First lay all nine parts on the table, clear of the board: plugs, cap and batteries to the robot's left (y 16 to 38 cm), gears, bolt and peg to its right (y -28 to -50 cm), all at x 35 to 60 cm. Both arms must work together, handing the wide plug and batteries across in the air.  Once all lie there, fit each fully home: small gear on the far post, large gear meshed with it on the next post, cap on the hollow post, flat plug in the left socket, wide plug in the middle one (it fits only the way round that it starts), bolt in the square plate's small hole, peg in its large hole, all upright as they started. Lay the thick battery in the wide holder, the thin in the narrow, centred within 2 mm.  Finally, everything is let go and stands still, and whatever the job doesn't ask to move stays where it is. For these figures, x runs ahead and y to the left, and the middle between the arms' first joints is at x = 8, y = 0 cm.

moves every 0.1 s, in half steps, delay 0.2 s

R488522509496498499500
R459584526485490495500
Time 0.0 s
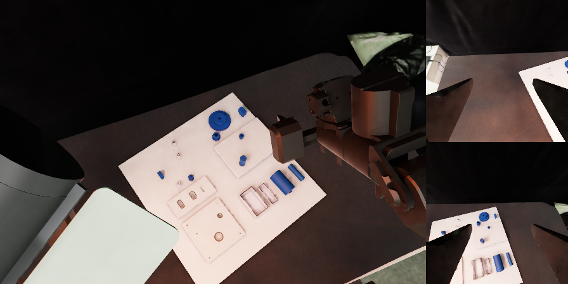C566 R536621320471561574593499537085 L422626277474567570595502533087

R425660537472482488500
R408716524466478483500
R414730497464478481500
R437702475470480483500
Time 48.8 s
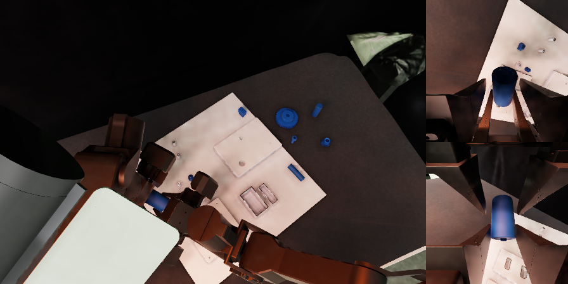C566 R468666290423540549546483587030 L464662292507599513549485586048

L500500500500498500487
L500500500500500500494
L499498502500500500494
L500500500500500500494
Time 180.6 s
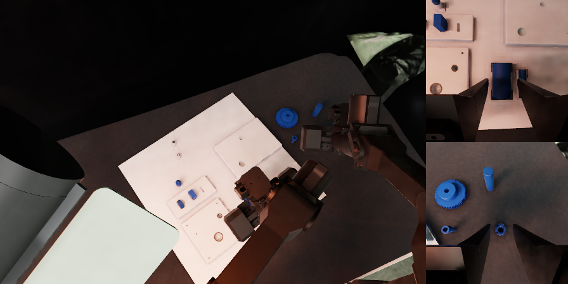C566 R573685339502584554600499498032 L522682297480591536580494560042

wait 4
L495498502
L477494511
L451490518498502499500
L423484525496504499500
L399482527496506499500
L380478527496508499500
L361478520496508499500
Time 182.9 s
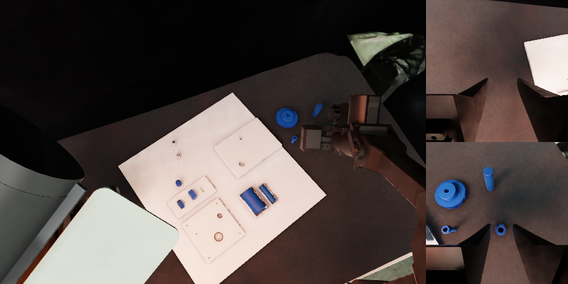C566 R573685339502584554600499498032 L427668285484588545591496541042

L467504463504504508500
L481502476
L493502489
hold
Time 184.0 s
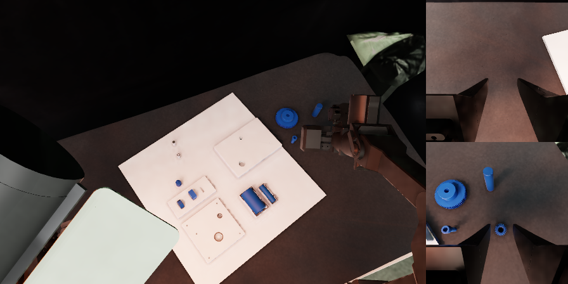C566 R573685339502584554600499498032 L417669275480585549593500537042

R502514501
R499516502
R498518499
R500516500
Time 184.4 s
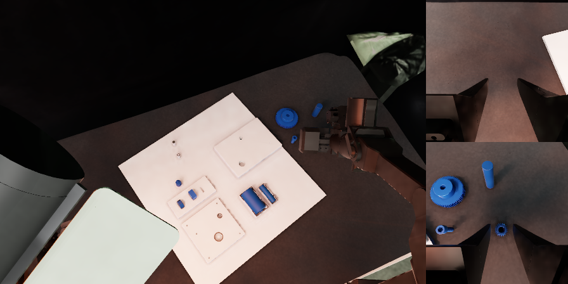C566 R573688339502584554600499499032 L417669275481585549593500537042

R500514500
R501510498
hold
R500500500500500500476
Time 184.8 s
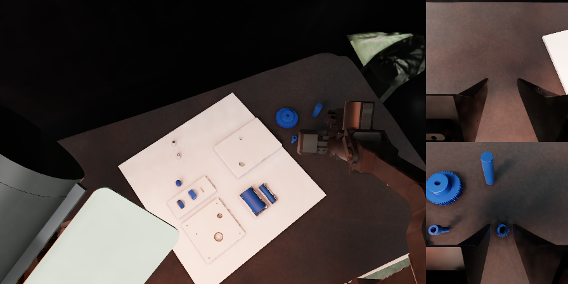C566 R573691339502584554600499499032 L417669275481585549593500537042

R500502500499500502476
R500500500499500502489
hold
hold
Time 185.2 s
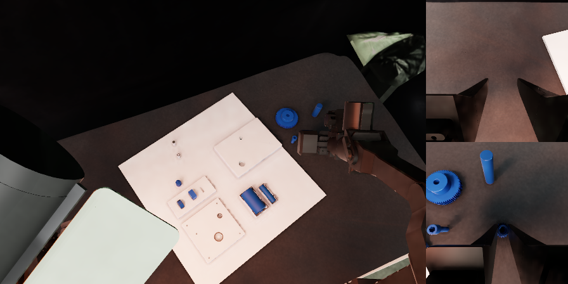C566 R573692339502584554600499498013 L417669275481585549593500537042

hold
R500498500500500500504
R500494500
R500482500
R500472500500500500490
R498470499500500500504
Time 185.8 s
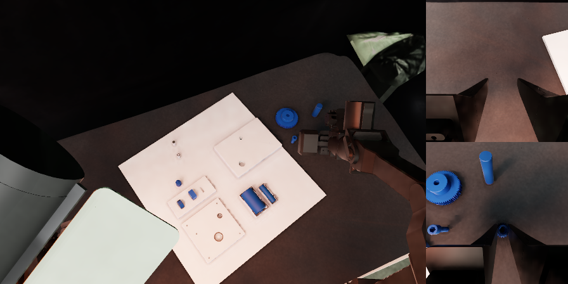C566 R573691339502584554600499498013 L417669275481585549593500537042

R500476500
R501490498
hold
hold
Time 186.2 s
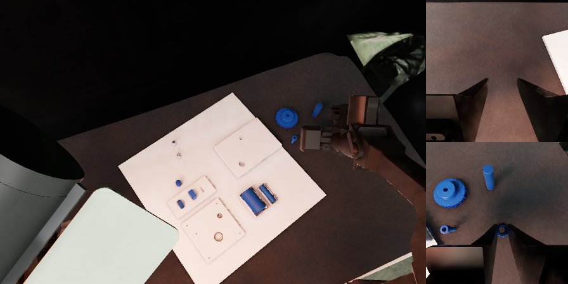C566 R573686339502584554600499498013 L417669275481585549593500537042

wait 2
R489498507500496500500
R456494522500488500500
R410490542500476500500
R363486555500464500500
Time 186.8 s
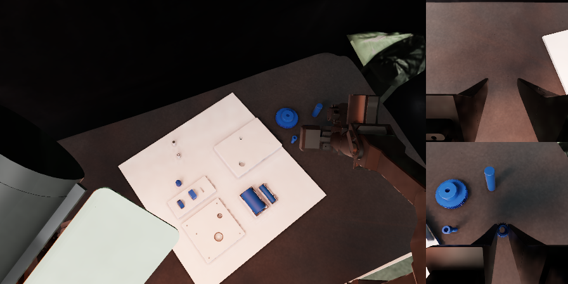C566 R571685340501584554600499500013 L417669275481585549593500537042

R323484555500456500500
R288486541501450498500
R263492515500448500500
R253494490500446500500
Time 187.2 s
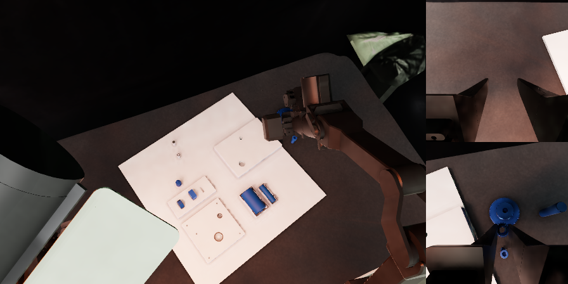C566 R542683349487584552597499525013 L417669275481585549593500537042

R258498464500448500500
R278500444502454501500
R314502433502460501500
R363504438500470500500
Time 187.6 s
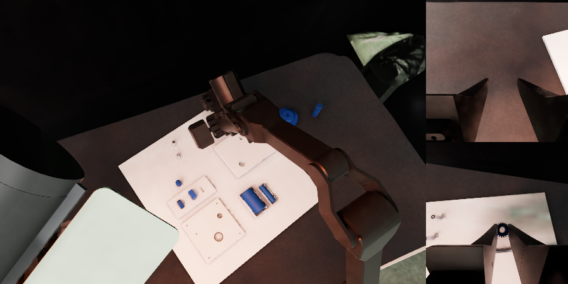C566 R494682346469584544581499558013 L418669275481585549593500537042

R417502459500482500500
R469502485500494500500
R496504499
R504504501
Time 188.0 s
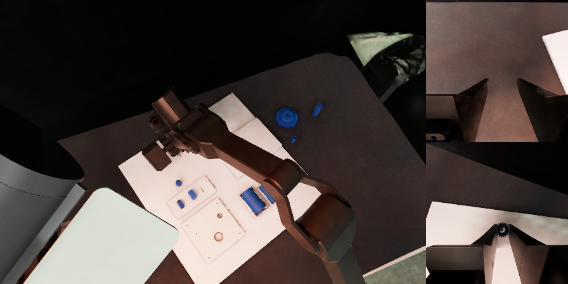C566 R470683335461584538569499572013 L418669275481585549593500537042

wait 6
R499502502
R498504499
R500508500
R499510497
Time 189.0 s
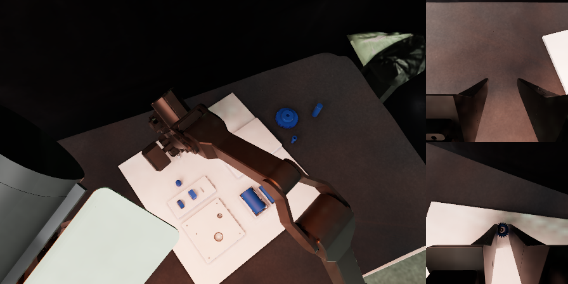C566 R470684336462584538569499572013 L417669275481585549593500537042

R500508500
R500510500
R500508500
R501508498
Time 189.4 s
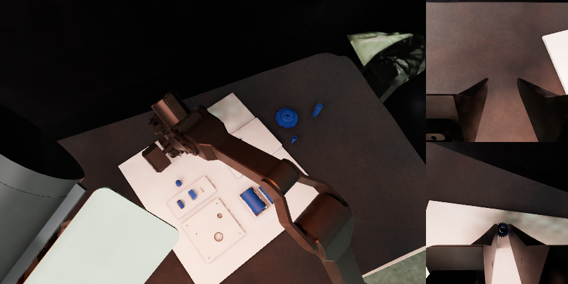C566 R470685336461584538569499572013 L417669275481585549593500537042

R500508500
R500508500
R500508500
hold
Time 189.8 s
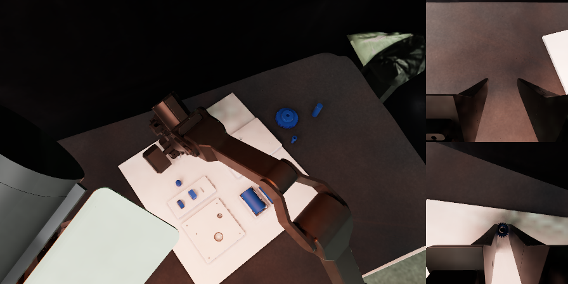C566 R470687335461584538569499572013 L417669275481585549593500537042

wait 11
R500502500
R502508501
R500508500
R500510500
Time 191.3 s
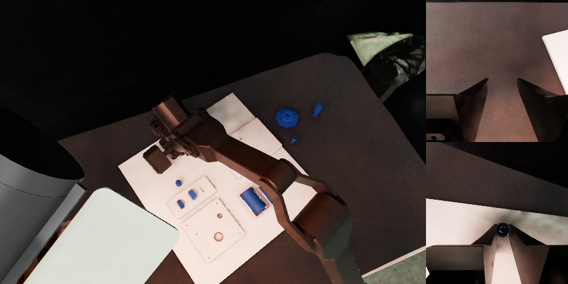C566 R470688336462584538569499572013 L417669275481585549593500537042

R500510500
R500508500
R500506500
hold
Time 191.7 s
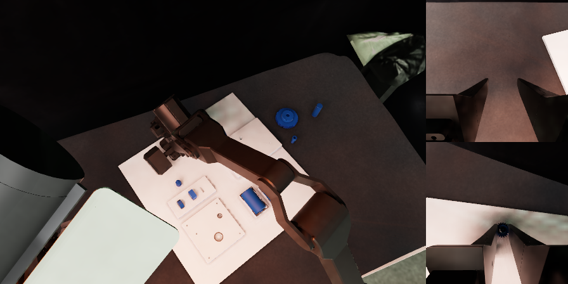C566 R470689335462584538569499572013 L417669275481585549593500537042

R500500500500498500514
R500500500501498498514
R498500499500500500510
hold
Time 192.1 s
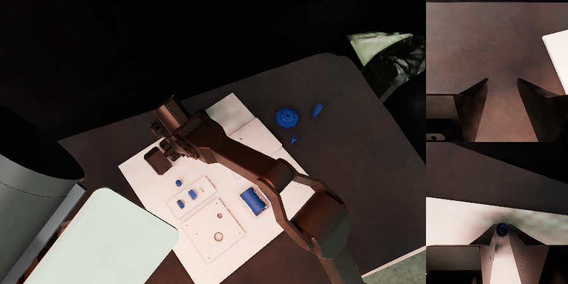C566 R470690336462584538569499572022 L417669275481585549593500537042

hold
hold
hold
hold
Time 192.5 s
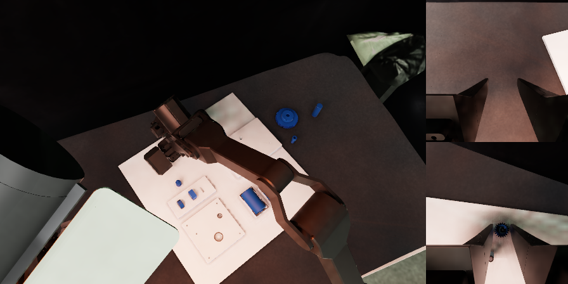C566 R470690336462584538569499572024 L417669275481585549593500537042

R502490501
R500482500
R500476500500500500522
R500476500500500500522
R500486500500500500511
R500494500
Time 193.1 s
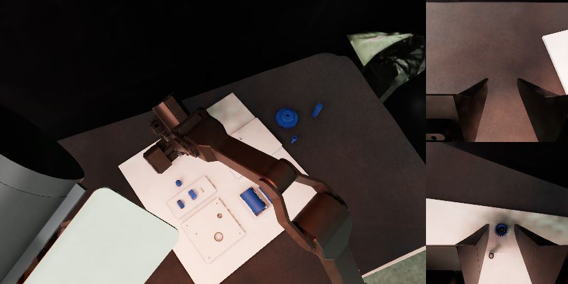C566 R470687336462584538569499572042 L417669275481585549593500537042

hold
hold
hold
hold
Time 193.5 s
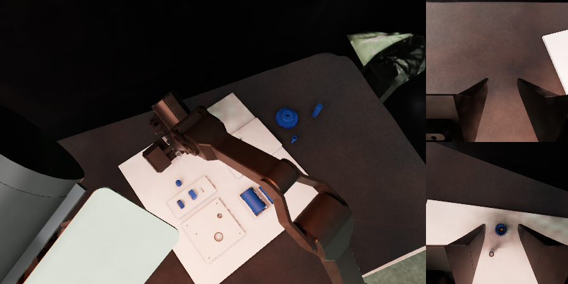C566 R470686336462584538569499572046 L417669275481585549593500537042

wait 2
R515498512500504500500
R560502541500514500500
R622502574500528500500
R680504590500540500500
R717504587500548500500
R734508569498552499500
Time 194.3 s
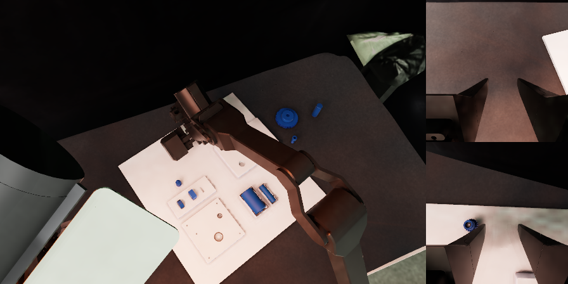C566 R487686345467584542578499563046 L417669275481585549593500537042

R730508545500550500500
R707506521500546500500
R660504504500536500500
R599504497500522500500
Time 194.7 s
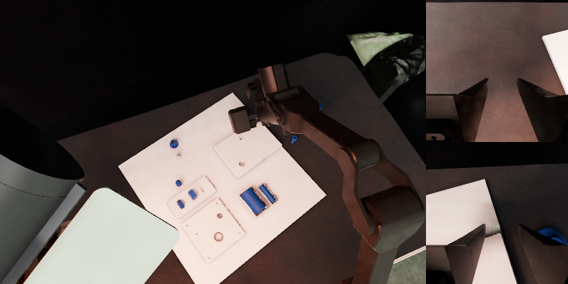C566 R532687358484585551595499532046 L417669275481585549593500537042

R537502496500508500500
R507500498
hold
hold
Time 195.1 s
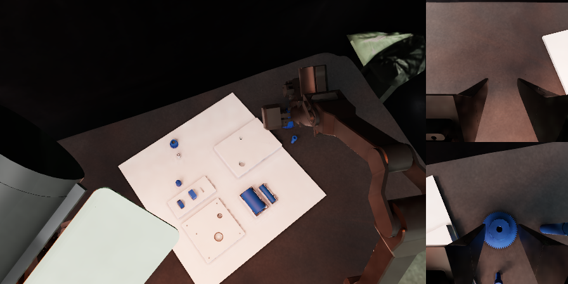C566 R549687357491584553598499519046 L417669275481585549593500537042

hold
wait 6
R499506502
R496512501
R496518499
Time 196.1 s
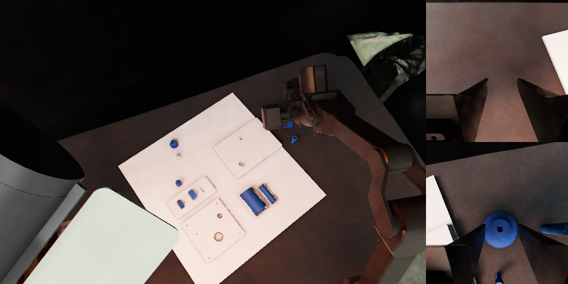C566 R549687358491584553598499519046 L417669275481585549593500537042

R496518499
R500518500
R500516500
R500508500
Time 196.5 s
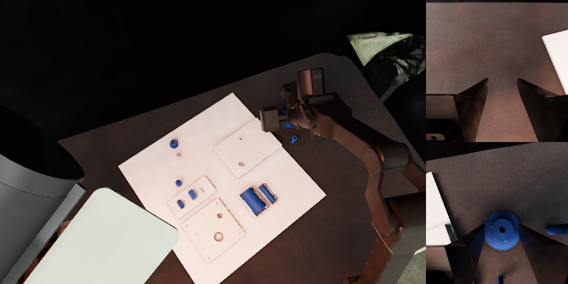C566 R548690358490584553598499520046 L417669275481585549593500537042

R498504499
R501504498500500500474
R501504498500500500474
R501502498500500500486
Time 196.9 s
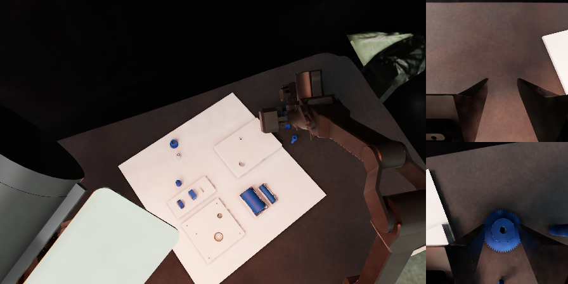C566 R548691358490584553598499520040 L417669275481585549593500537042

R503502499498500499491
R500500500500500500491
R498500499500500500491
R500498500
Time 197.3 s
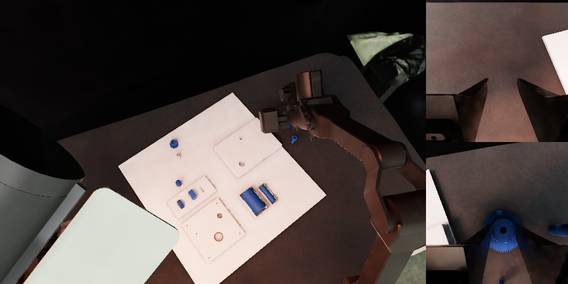C566 R548691358490584553598499520030 L417669275481585549593500537042

R500496500
R500484500
R500474500
R499466502
